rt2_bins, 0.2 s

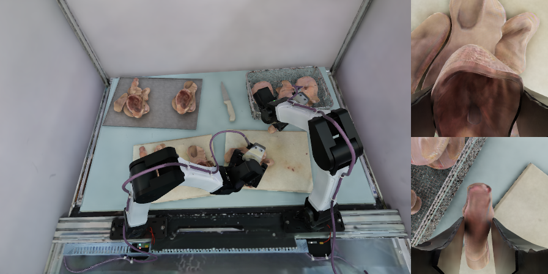R 393 -262 76, 47 -59 -65, -84 -53 -12, 31. L 208 -105 28, 69 -44 -58, -56 -83 -4, 76. Camera -200 16 931, 53 4 -85, -2 -100 -6

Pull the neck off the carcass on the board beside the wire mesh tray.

0 119 123 124 142 139 106 221 128 128 128 128 128 128 90
